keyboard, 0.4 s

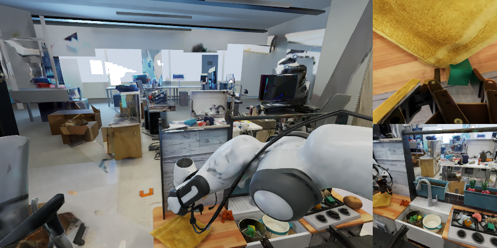R -24 678 730, -4 96 28, -100 -5 3, 45. Camera 711, 0 28 96, 100 0 0

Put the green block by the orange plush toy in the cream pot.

> f5 w1 x1
